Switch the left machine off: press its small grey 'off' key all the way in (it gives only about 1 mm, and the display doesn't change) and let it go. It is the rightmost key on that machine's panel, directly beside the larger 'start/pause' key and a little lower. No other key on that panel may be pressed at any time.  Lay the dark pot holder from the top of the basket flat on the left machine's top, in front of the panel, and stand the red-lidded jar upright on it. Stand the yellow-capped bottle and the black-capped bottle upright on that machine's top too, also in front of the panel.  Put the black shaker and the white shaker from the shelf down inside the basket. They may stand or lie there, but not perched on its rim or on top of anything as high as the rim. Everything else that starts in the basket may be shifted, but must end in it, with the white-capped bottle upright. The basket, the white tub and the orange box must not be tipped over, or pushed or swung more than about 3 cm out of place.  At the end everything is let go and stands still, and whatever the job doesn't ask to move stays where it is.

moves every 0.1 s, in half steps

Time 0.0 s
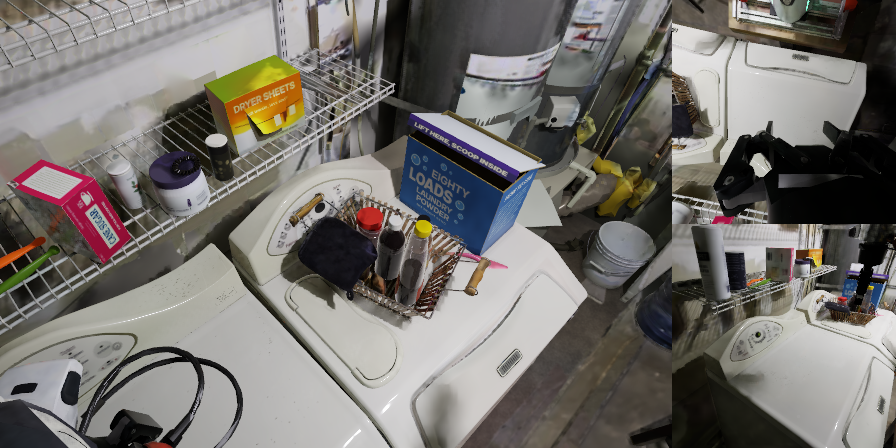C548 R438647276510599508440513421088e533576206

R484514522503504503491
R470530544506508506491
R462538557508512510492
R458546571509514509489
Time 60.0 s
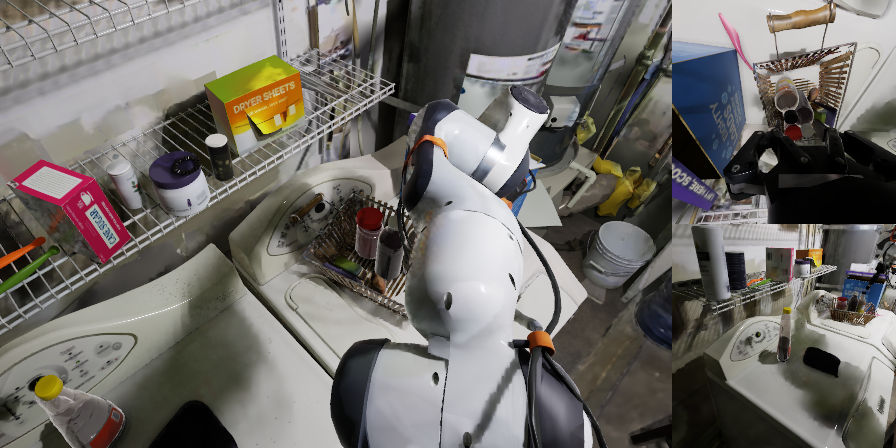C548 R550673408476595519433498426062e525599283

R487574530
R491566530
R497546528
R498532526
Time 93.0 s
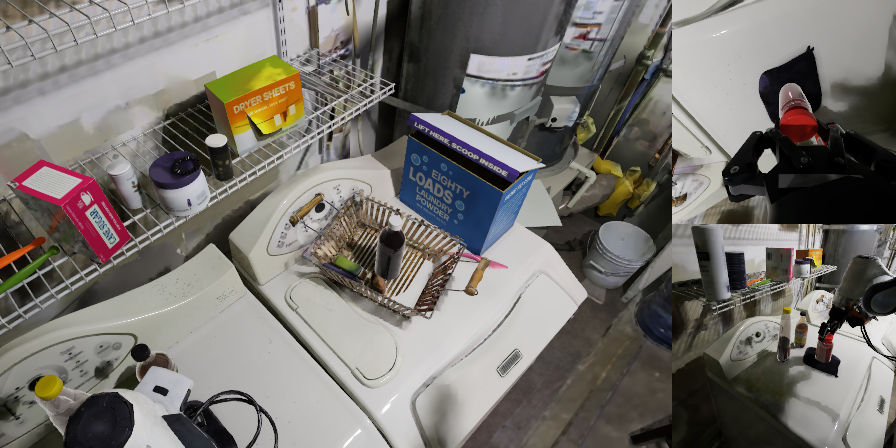C548 R430699301489597520412500452065e512574223

R494502500503504503523
R494502500503504503523
R494504500501504502516
R497506497501504502507
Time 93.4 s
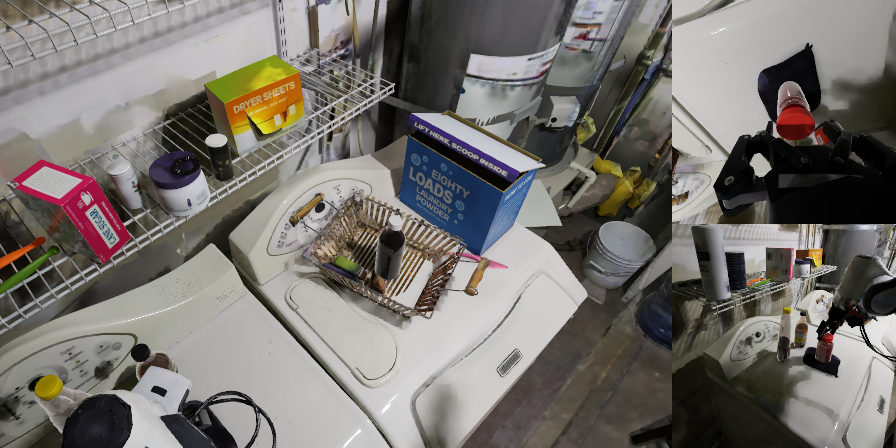C548 R429698302489597521411500453088e512574223

R499508498
R501506497
R503506497
R503504497
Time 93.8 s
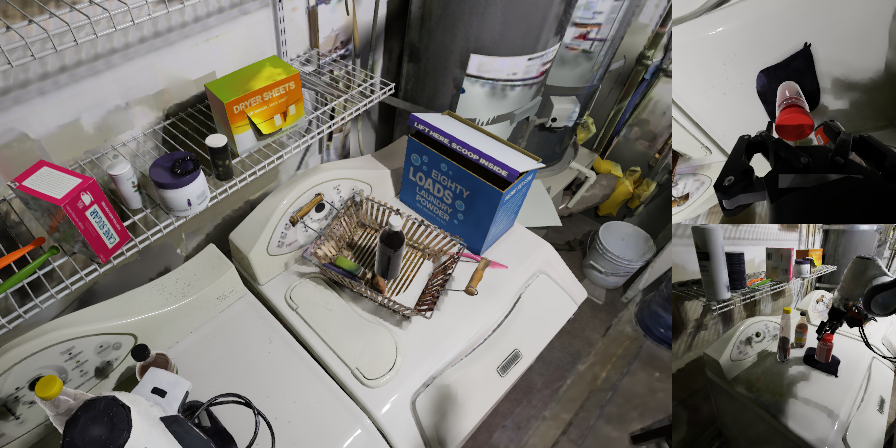C548 R429699301488597521411499454088e512574223

R504502499
R504502499
R504500499
R505466496
R504430494
R508388510503496501500
R508356525503490503500
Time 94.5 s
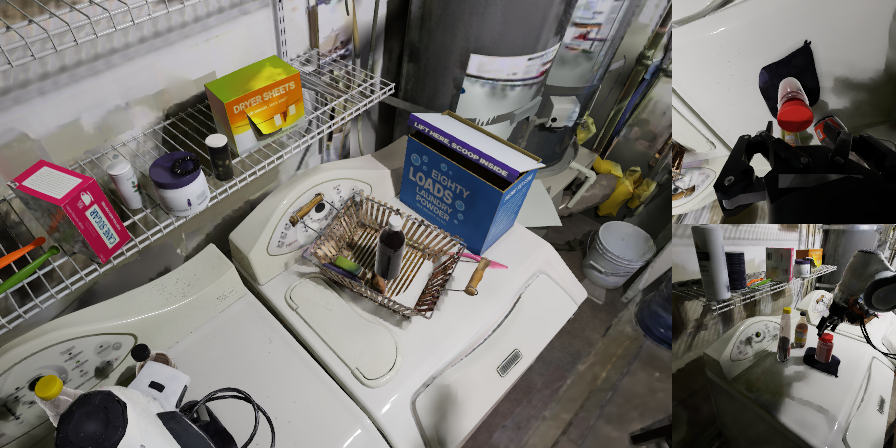C548 R429692304488597523411500455088e514574219

R509354554505480509500
R511366577506474513500
R511384591507470515493
R510396600507468515493
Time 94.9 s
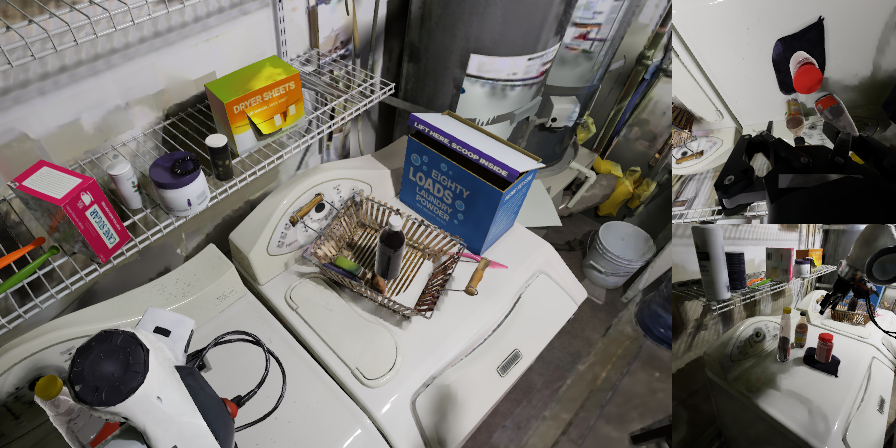C548 R432672317480594529416499446084e519574215

R502400602508466516491
R497400604508464516500
R492402608508464518495
R489406611508462518500
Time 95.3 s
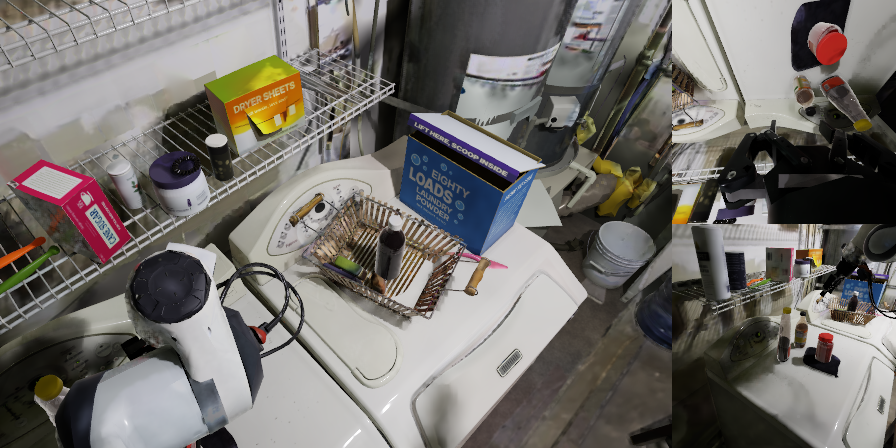C548 R435657334468589533425497434076e522573219

R487408614508462518495
R486408616508462516500
R484406617509462516494
R483404620510462518500
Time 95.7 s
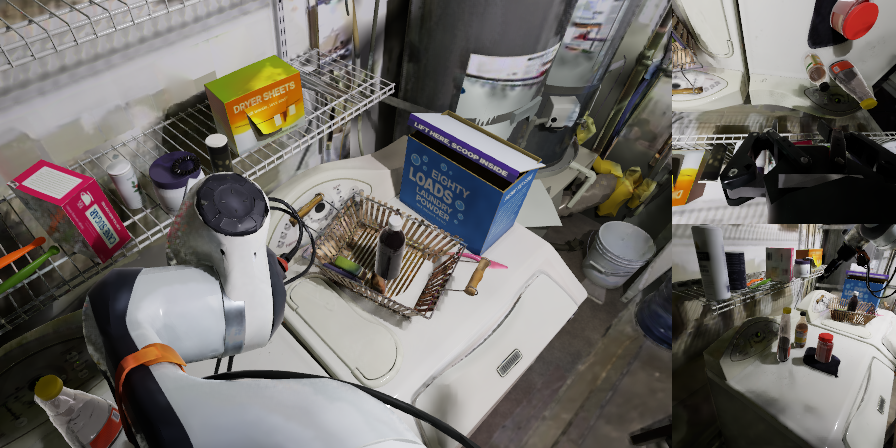C548 R438643352456583533436497423071e521573227

R481402620510460518495
R482402622510460518500
R468404626513458519495
R457406630515458520500
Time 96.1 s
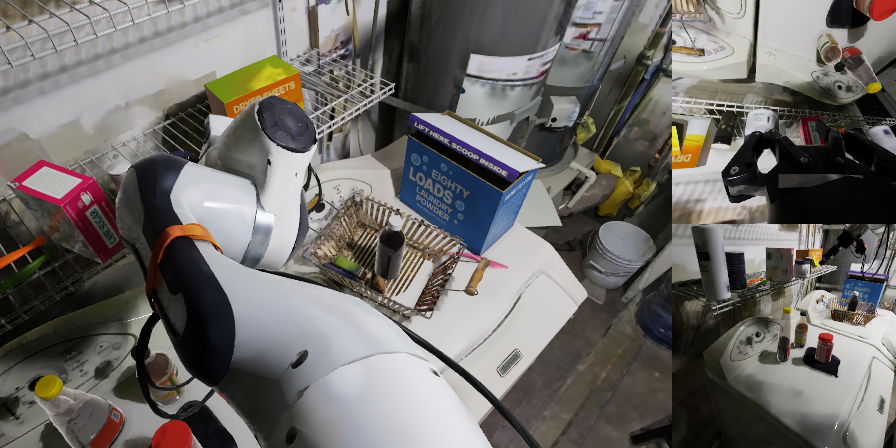C548 R439629369444577531449497414065e517575237

R436424618514464516500
R423442606510472511500
R416456589507476508500
R427468566504480505500
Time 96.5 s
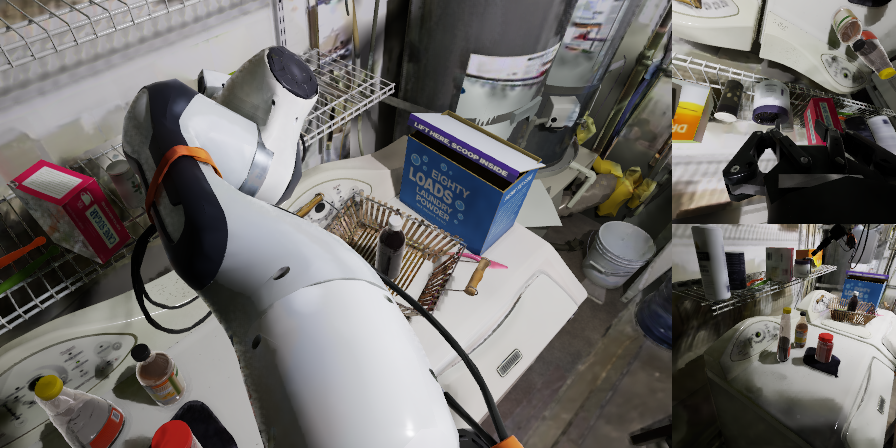C548 R431622383437573529458499409064e509579250

R432476550504484505500
R437480538503488503500
R440482528501488504500
R441482520501490504500
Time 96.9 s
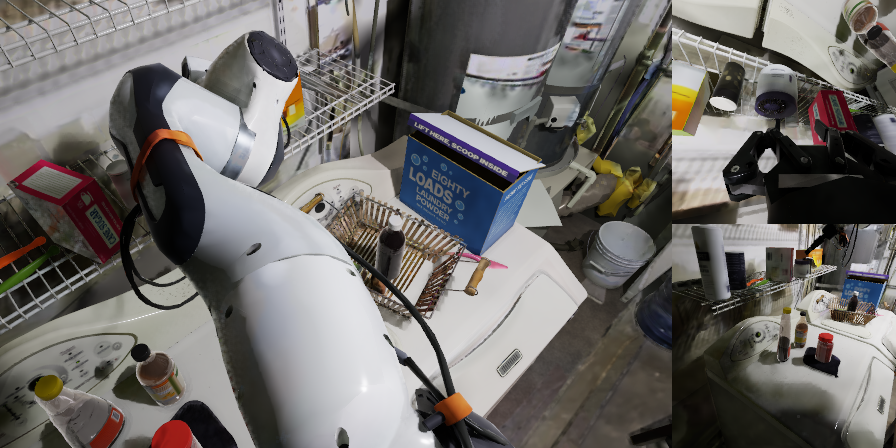C548 R425621389437572528460501408064e505583257

R446484514499492504500
R451484510497492505500
R454486507497492505500
R456486506497492505500
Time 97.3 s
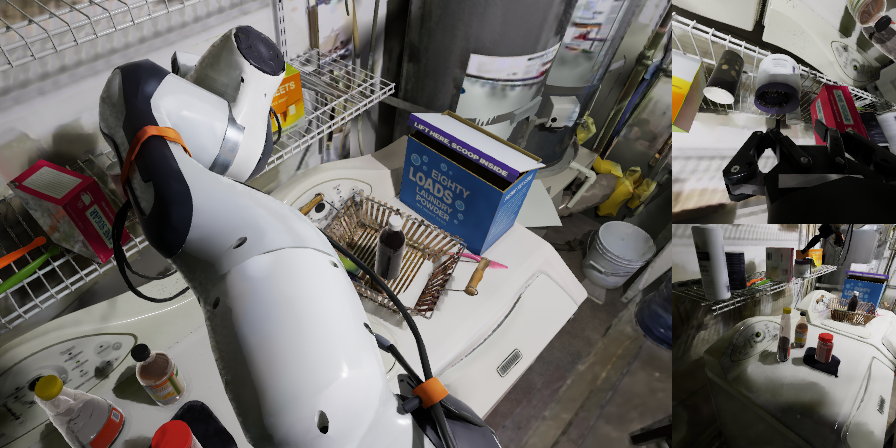C548 R421620392437572528460501408064e502585261

R457486504497492505500
R456486502497494505500
R462486500497494505500
R467488496497494503500
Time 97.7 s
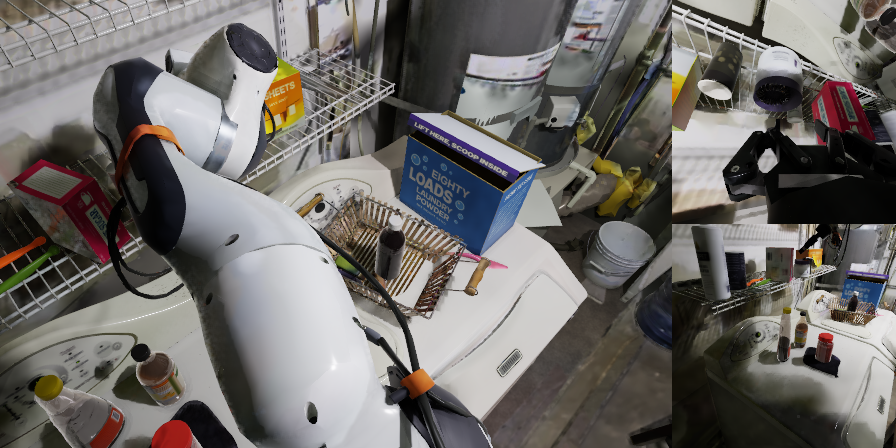C548 R419620393436572528460501408064e501587263

R473488494499492503500
R474488492499492503500
R476488491499492503500
R477490489497492503500
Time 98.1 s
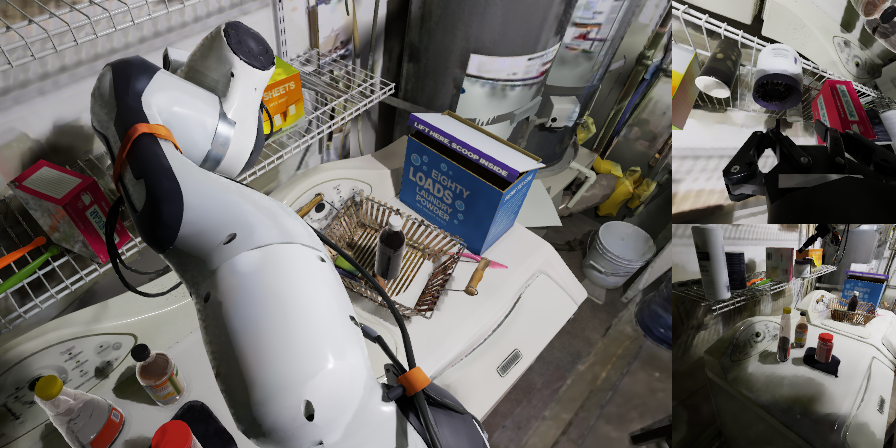C548 R418620393436572527461500408064e500587263

R479490492499494503500
R486494496
R494498500
hold
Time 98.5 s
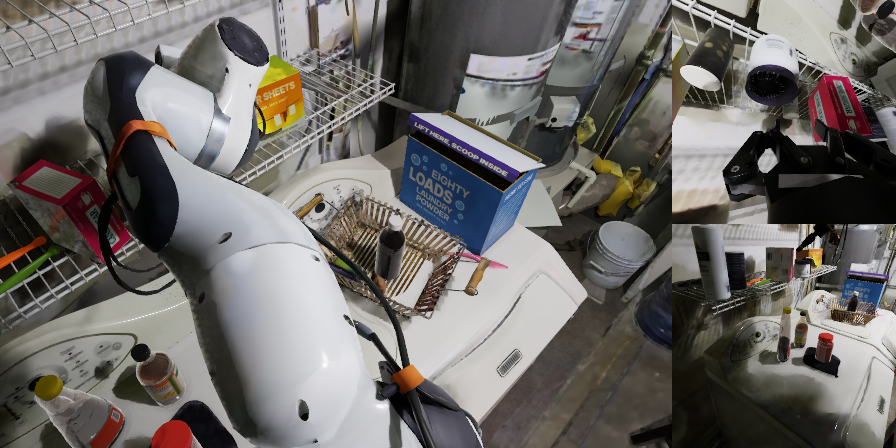C548 R415619392435571526463499407064e500588264

hold
hold
hold
hold
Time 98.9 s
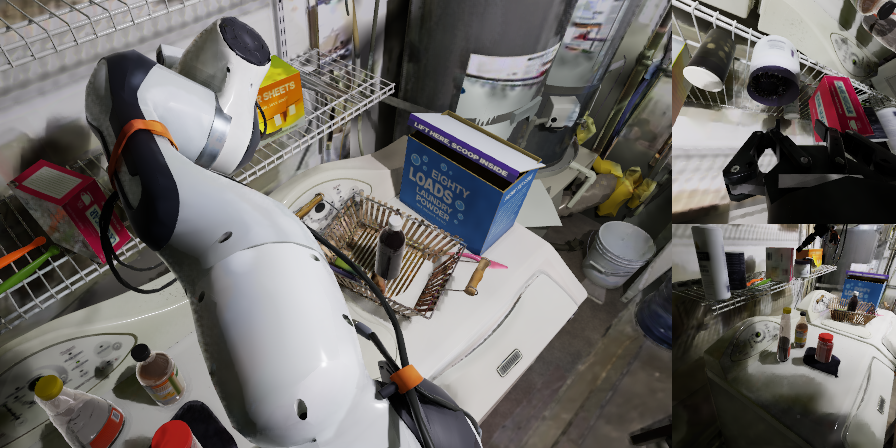C548 R416619393435571526463500407064e499588264

hold
hold
R480518504501500502500
R462534513
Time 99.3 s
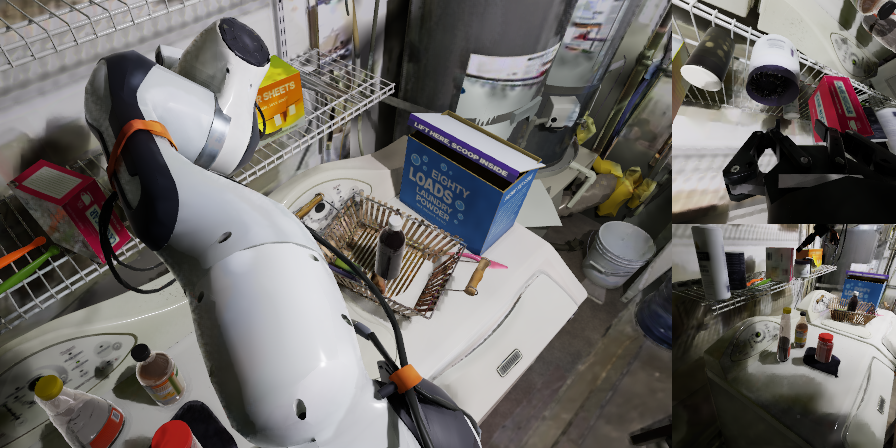C548 R415619393434571525464499407064e499588265

R444550523501500504500
R435558532504502505500
R429560540504502507500
R428558543506504506500
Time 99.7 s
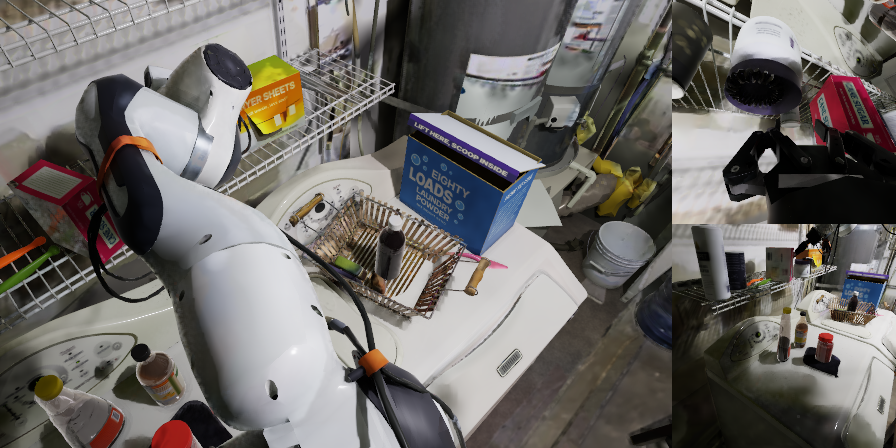C548 R406629395433570524465498406064e495592268

R441544539506504504500
R452532533506504504500
R469516527503504503500
R478506522503504503500
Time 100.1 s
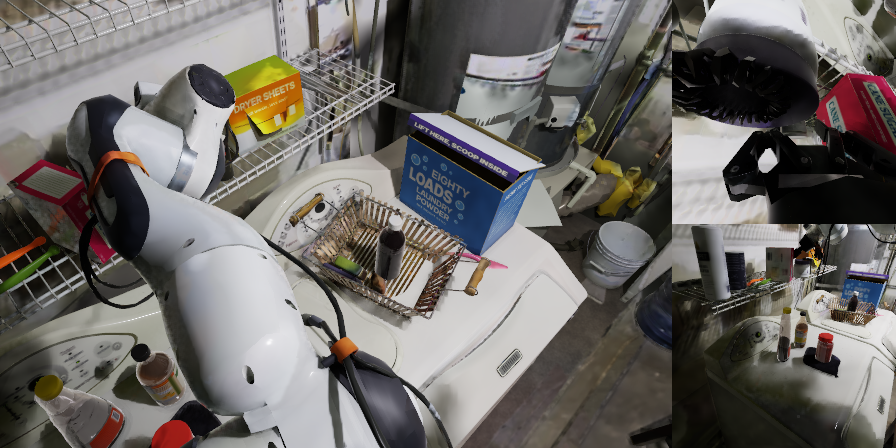C548 R400635397433570524465499406064e491597272

R487498519503504503500
R492494515503504503500
R494494513503504503460
R496494512501504504460
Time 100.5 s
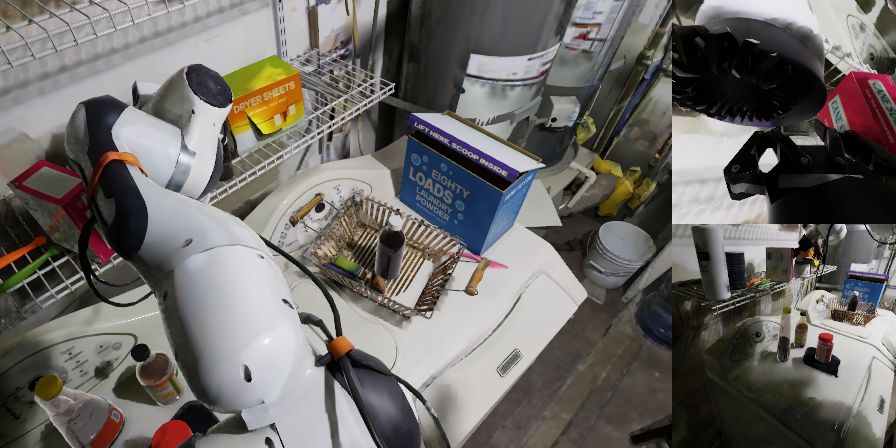C548 R399635398433570525465499406056e490598273

R495496510501504504460
R495498510501504504460
R497498509501504504460
R498498507501504502460
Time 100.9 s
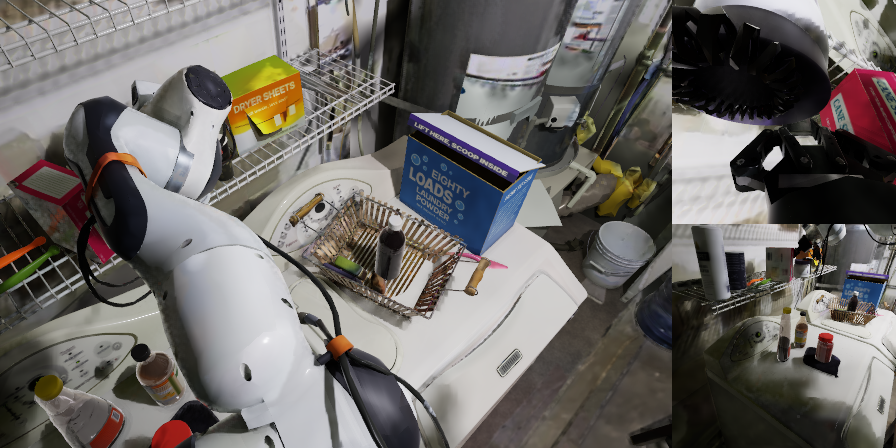C548 R398635399432569526464500407042e490598273

R501498504499502503460
hold
hold
hold
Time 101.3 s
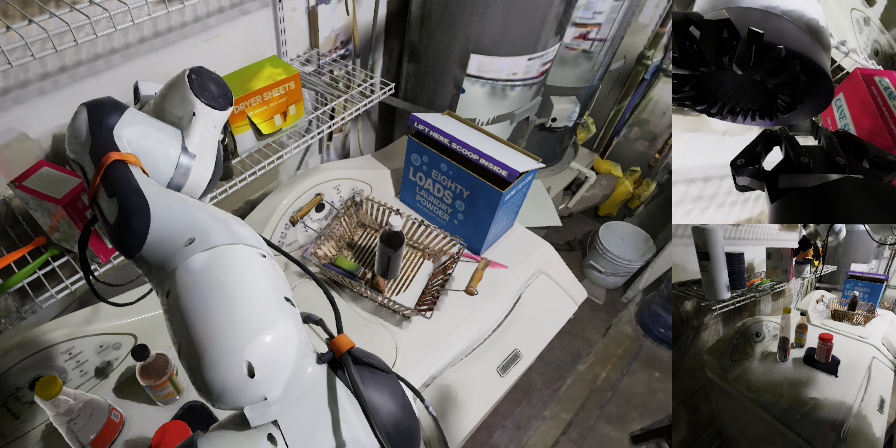C548 R398635400432568526463499407042e491598273

hold
R506472500501494504490
R513446500503490508490
R528426482503486509490
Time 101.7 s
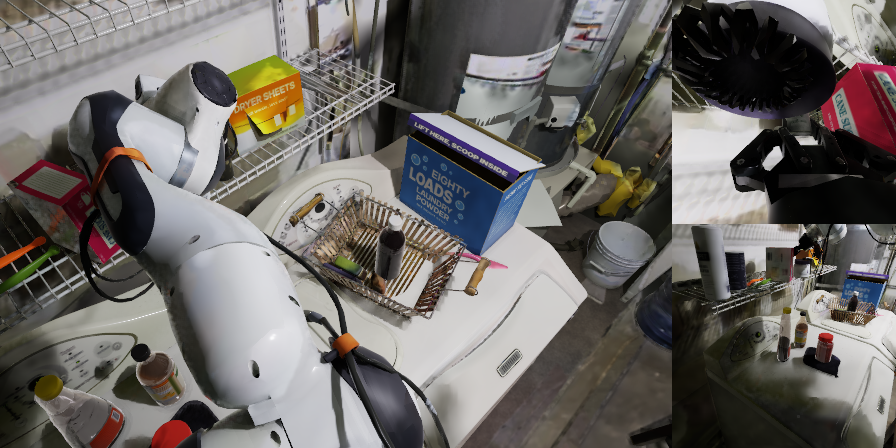C548 R399631401430566526464499407042e492598273

R542418463505484509490
R551428437505486509490
R556438414503488508490
R554458404499490504490
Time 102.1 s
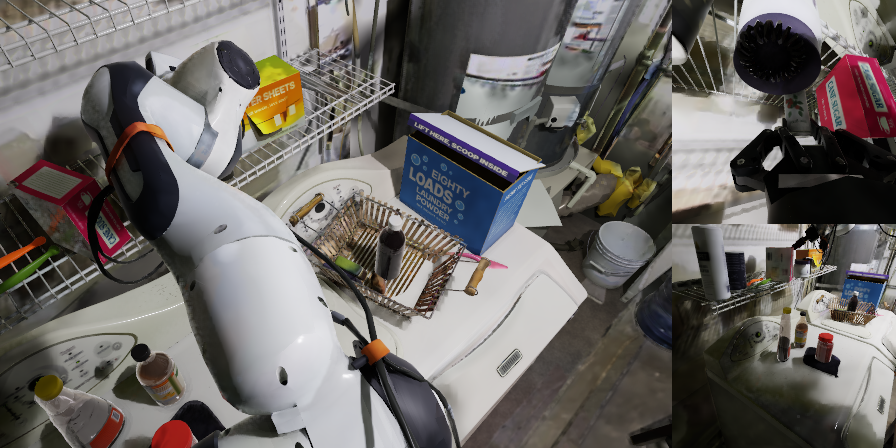C548 R405620398426562526467500406042e496593270

R561474393498494501490
R571484390497498499490
R571490396
R578500398495510491490
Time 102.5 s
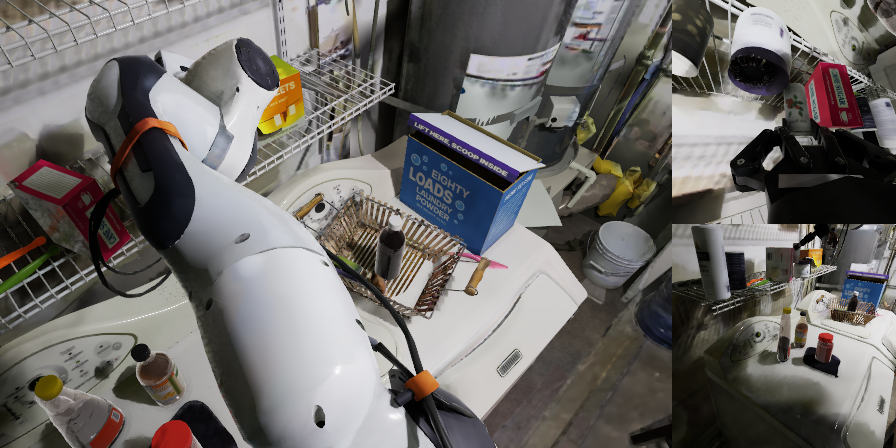C548 R412615388426562526466499406042e503585260

R587510401492520484490
R582516410492524482490
R584522411490530476490
R589528413487536475490
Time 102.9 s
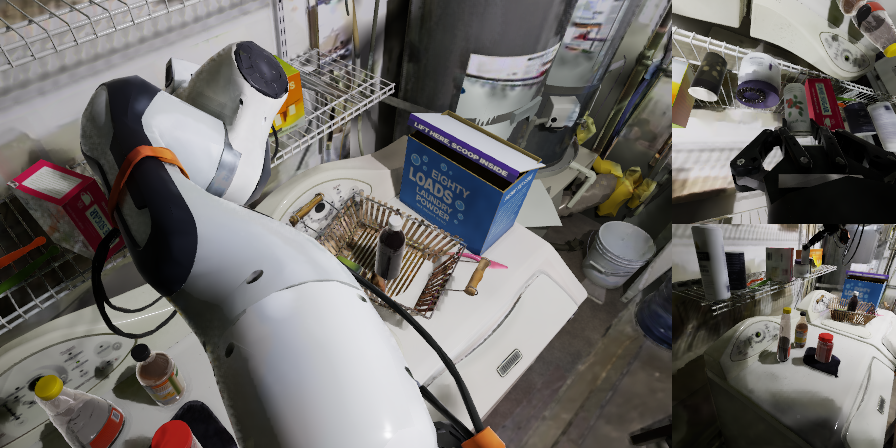C548 R422615380435569532454498411042e509579249

R573526429491528480490
R578532436490530482490
R587540446488534483490
R578538455489530487490
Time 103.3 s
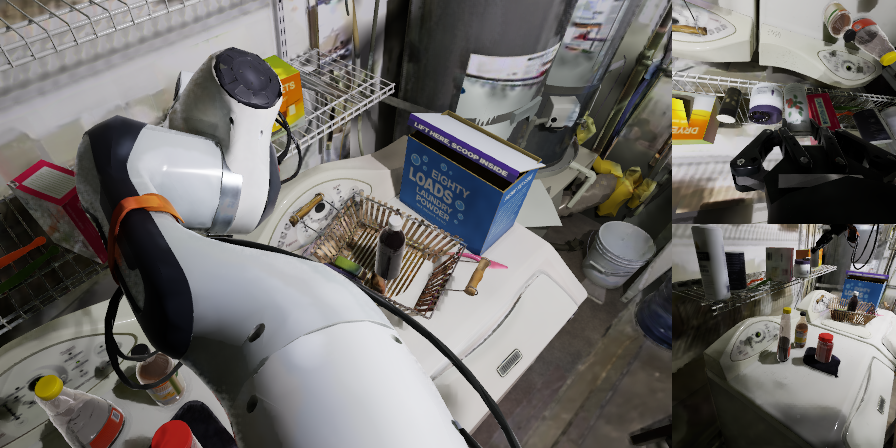C548 R432619375447576538440498420042e513576241

R584542461490530489490
R592546467488534489490
R592546472488532489490
R596550477489534491490
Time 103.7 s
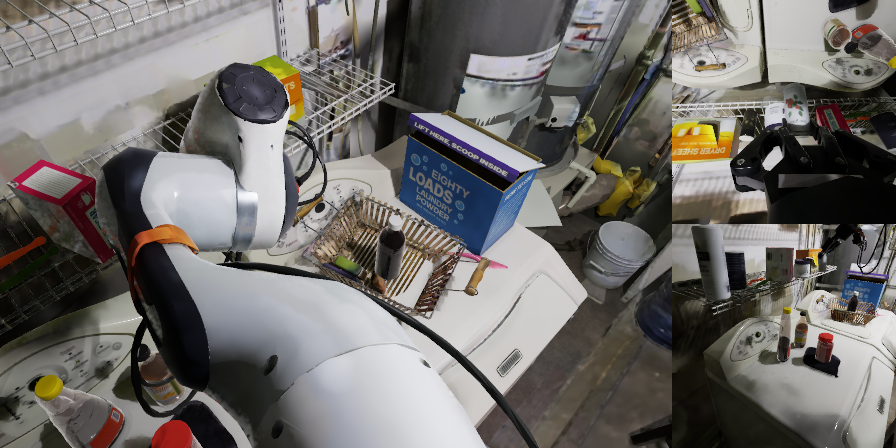C548 R443624374457581540428496431042e516575237

R595552481489536491490
R591550482491534491490
R592552484489536491490
R592554486488538489490
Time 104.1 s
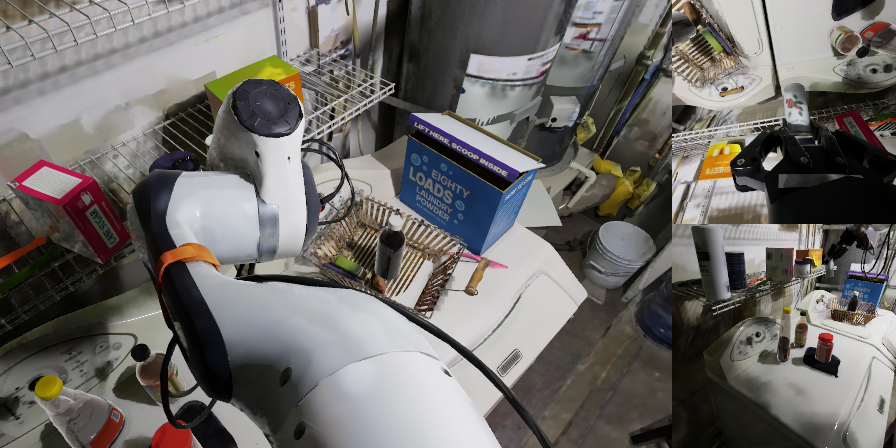C548 R455631375468585542416495446042e517574236

R584548487491534491490
R584548487489534491490
R589550487489536491490
R582546486489532491490
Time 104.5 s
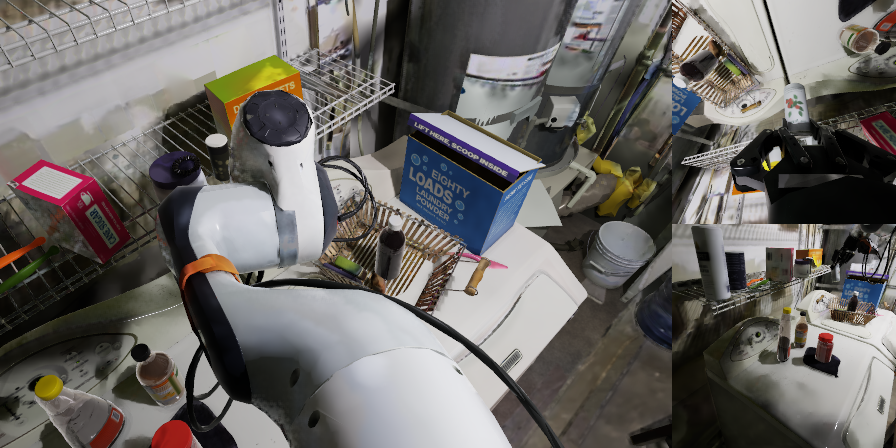C548 R466637377478588543407495462042e518574236

R584550487488534489490
R587554488485536488490
R580552488485534488490
R583554489486534490490
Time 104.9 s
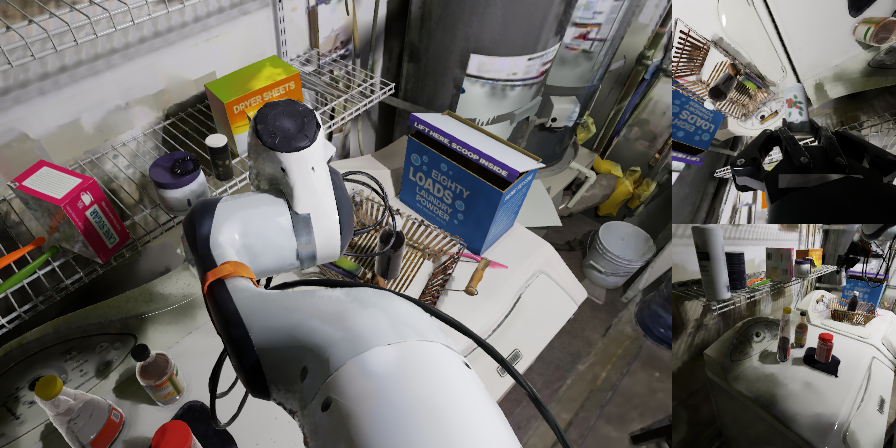C548 R477644378488590541402497480042e518575237

R586556492489534491490
R585554491489532491490
R590556491491532492490
R592556492494534494490
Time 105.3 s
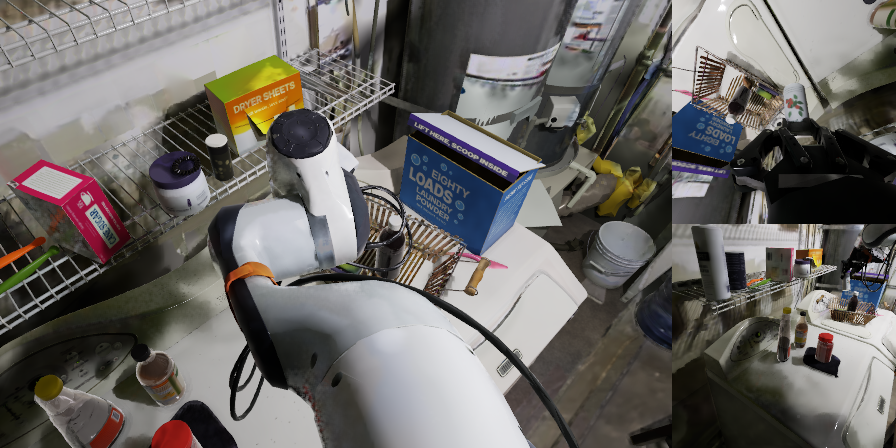C548 R488650380497592539400498497042e518575239

R595558494496534495490
R577548491499526496490
R578548493501526496490
R580550494501526497490
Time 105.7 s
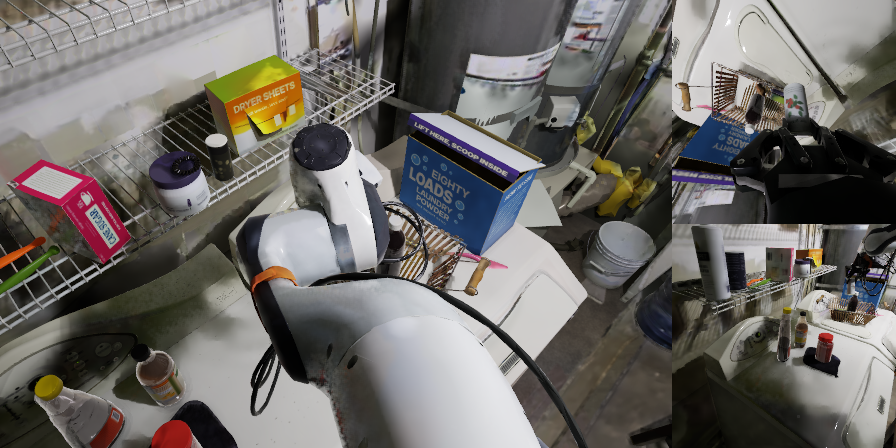C548 R499657381503592538401498512042e518575241

R589554496501528497490
R576546494501524496490
R577550496501524496490
R577552498501526496490
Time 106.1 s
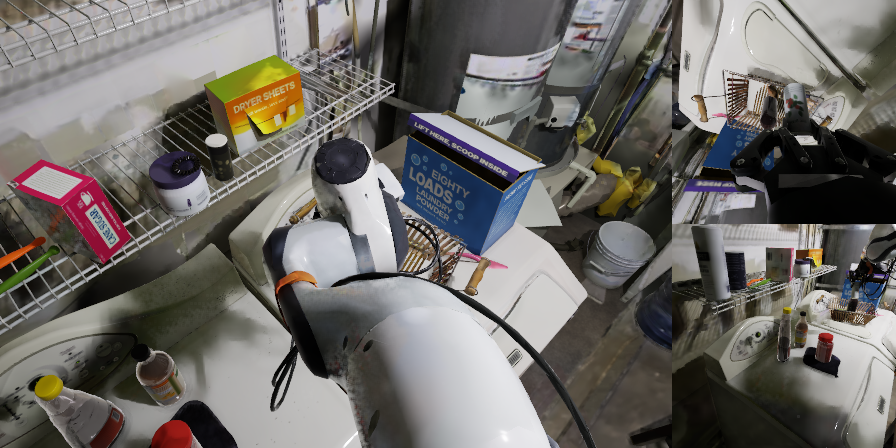C548 R509663383509592538403498526042e519576243

R582554500501526496490
R573548499501522496490
R565544499503518495490
R556540498504514494490
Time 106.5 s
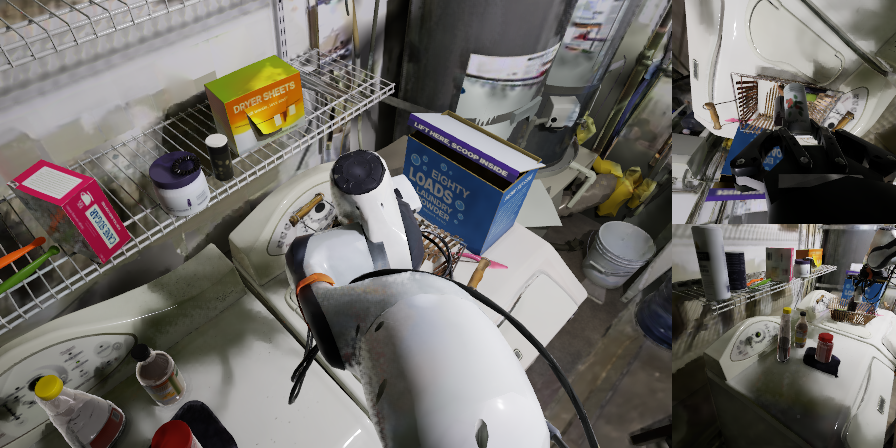C548 R519670385514592538407499537042e519577247

R549536496504512494490
R544532492504510494490
R537526492504508494490
R532522489503506497490
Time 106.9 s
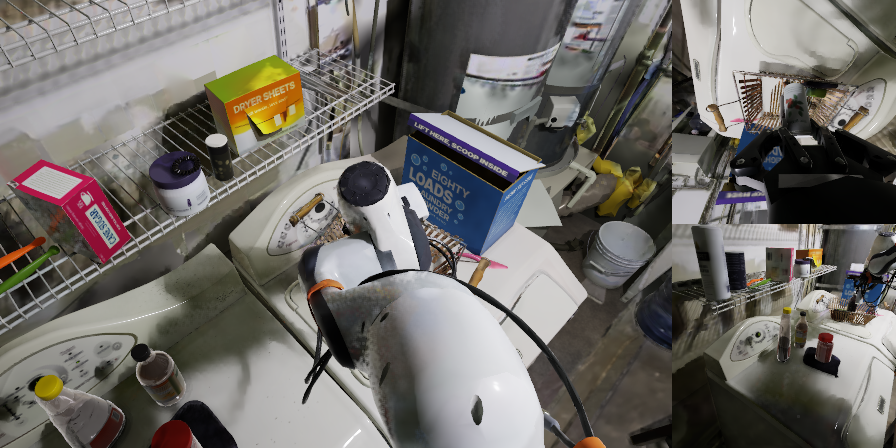C548 R524674387517590539409499542042e519578250

R530520488
R529518486501504496490
R529518486503504495490
R527518487503504495490
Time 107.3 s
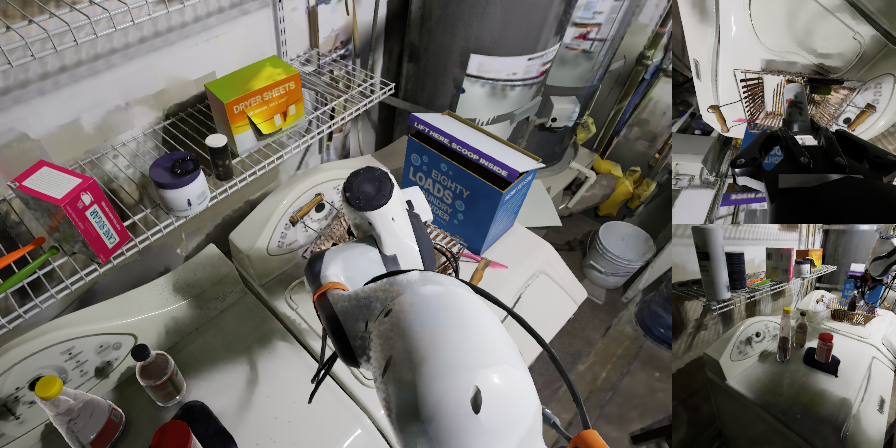C548 R526675388518590540410498544042e520578251

R522516484
R520512483
R515508482
R515506480
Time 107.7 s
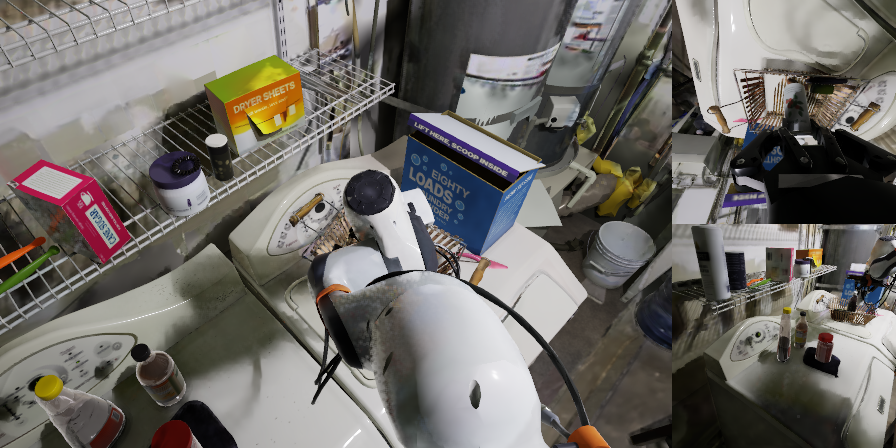C548 R527676388519589541411498545042e520578251

R513506481
R513506481
R511506482
R506502485
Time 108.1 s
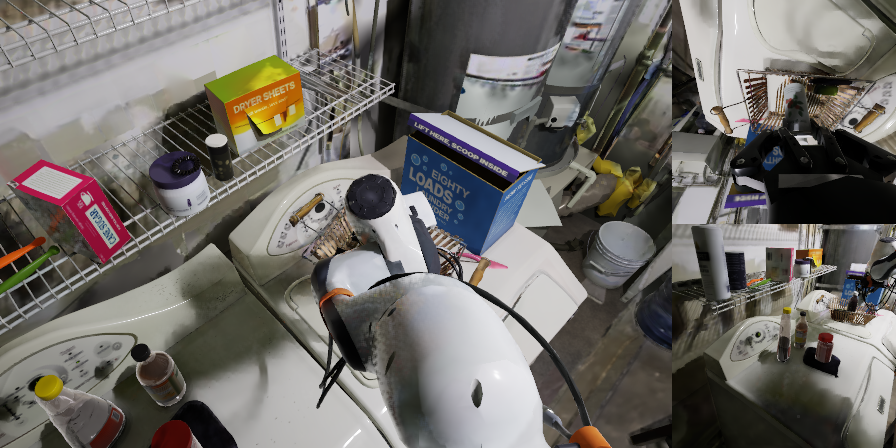C548 R529678387520589541411500545042e520578251

R500496487
R497492491
R496492495
R497496497
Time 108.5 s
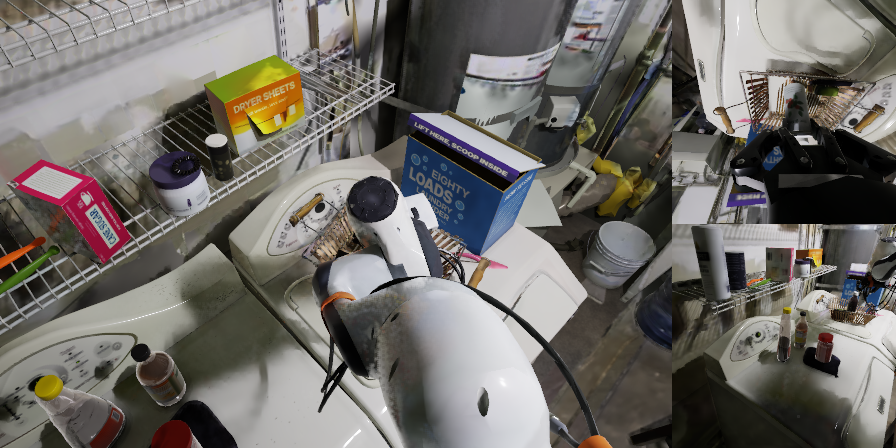C548 R529677386520589541411499545042e520578250

hold
hold
hold
hold
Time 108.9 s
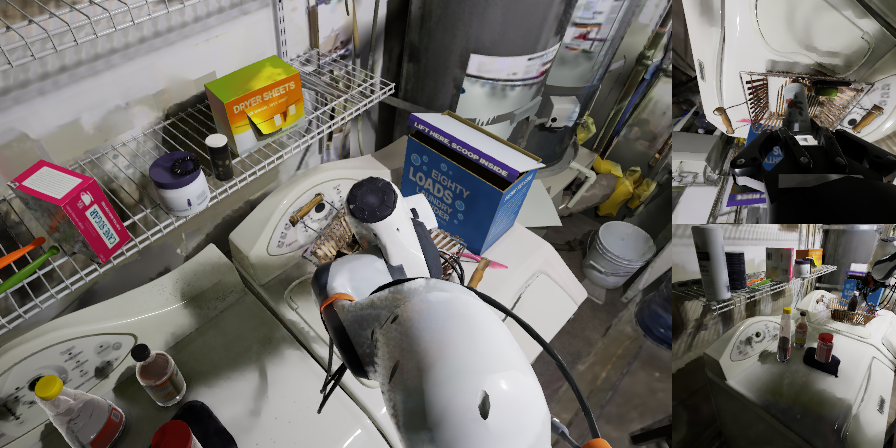C548 R529677386520589541411499545042e520578250

hold
R523520513509500495490
R544538525518500490490
R560554535525500487490
R546552529518500492490
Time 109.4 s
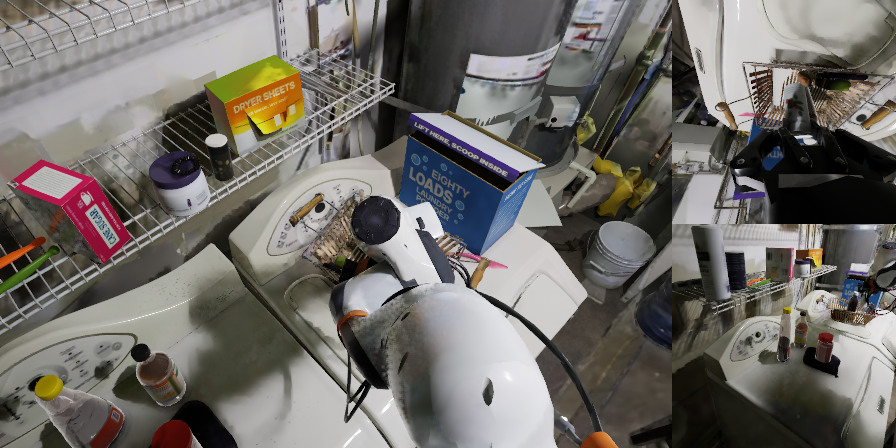C548 R535680388525584548411501545042e521579252

R539562529517500494490
R534568533517498494490
R537578536518498492490
R527566531513498496490
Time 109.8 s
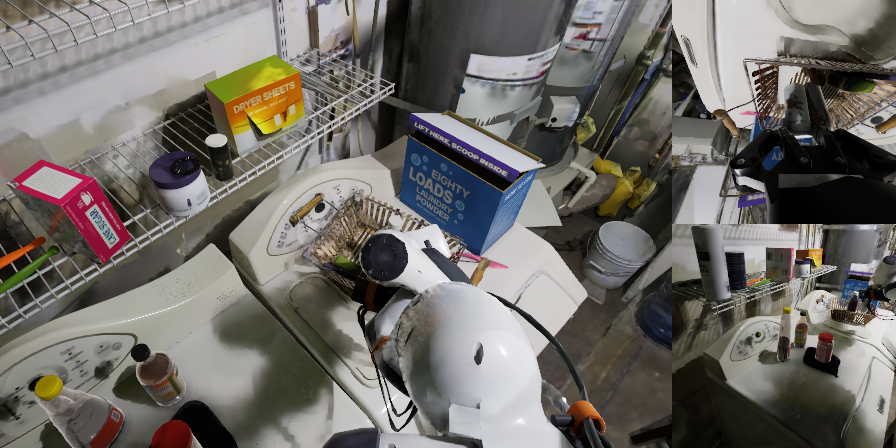C548 R541690389528579555411500545042e521582259

R516574530508500497490
R505576534
R499568534
R498564532
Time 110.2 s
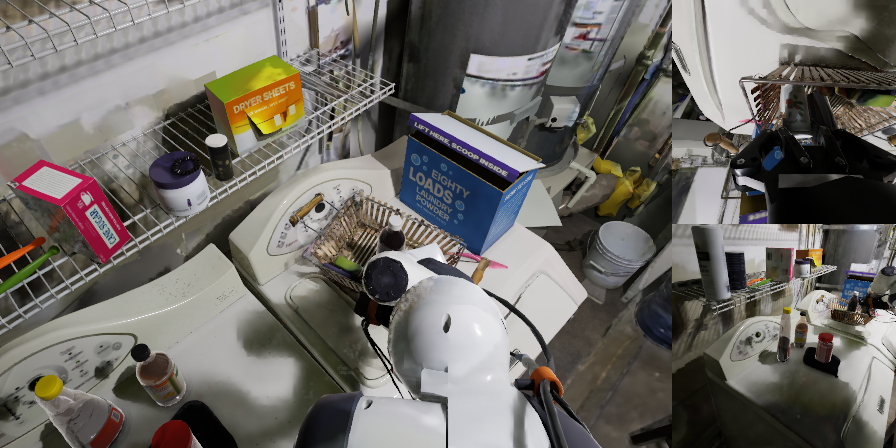C548 R543700389529578556411500546042e518586266

R500558532
R501544529
R503534527
R500526525
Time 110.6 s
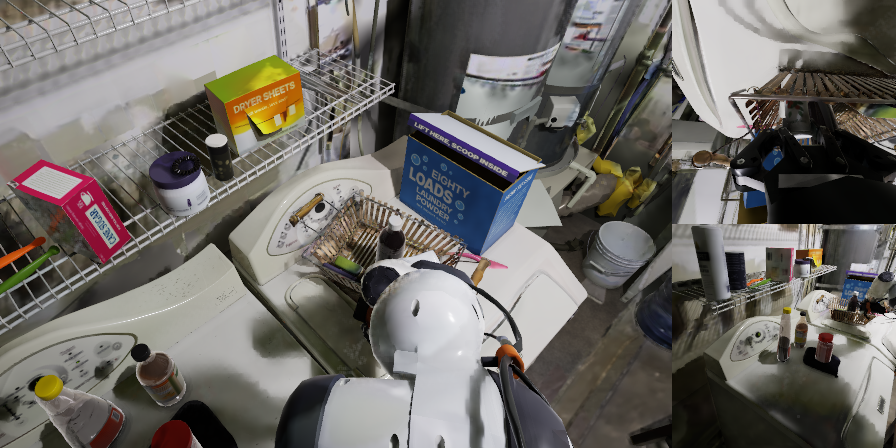C548 R543706391529577556411500546042e514589271

R499522522
R498516520
R498514520
R497510518500496500516
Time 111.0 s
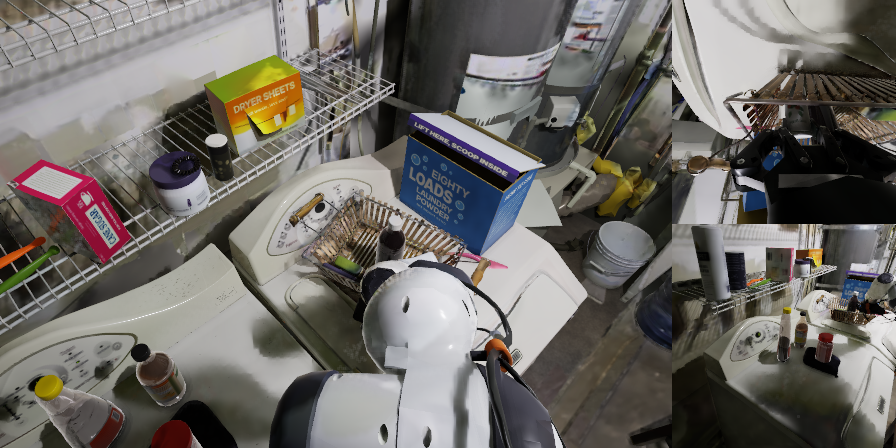C548 R543707391529577556411500546042e513591273

R499510517500496500516
R499508517500496500516
R499508517500496500511
R501510515
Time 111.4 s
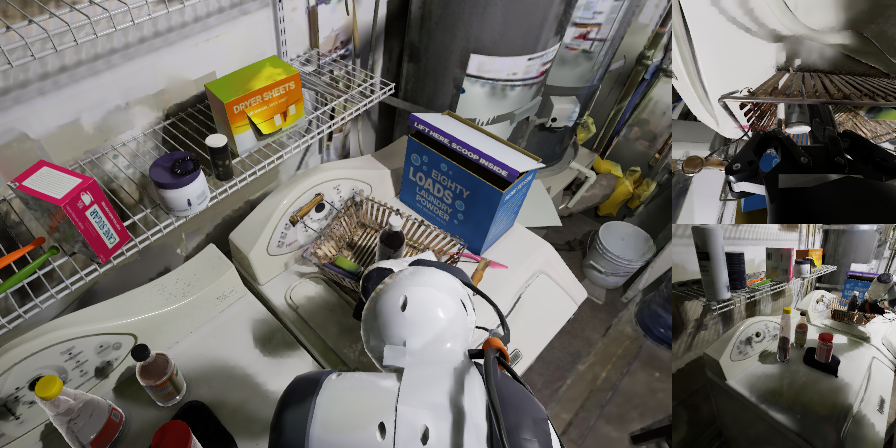C548 R542707392529577557411499545058e513591273

R503510509
R504508505
R501504504
hold
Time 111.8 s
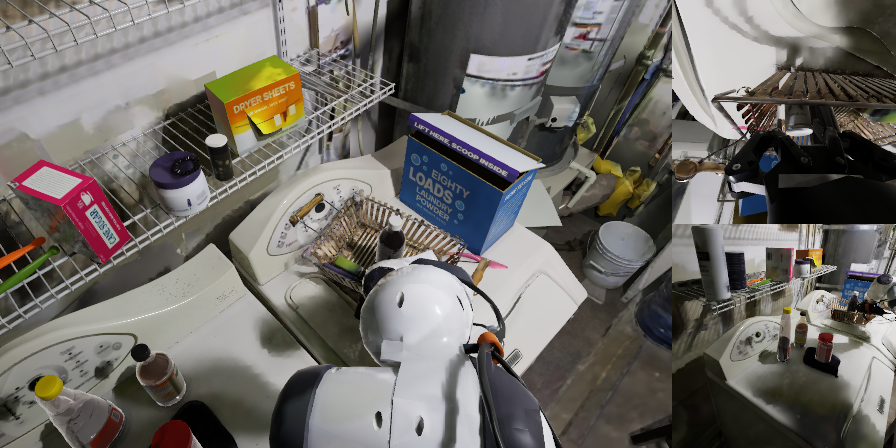C548 R543709393528577557410500545059e513592275

hold
R497498499
R499498496
R498464494
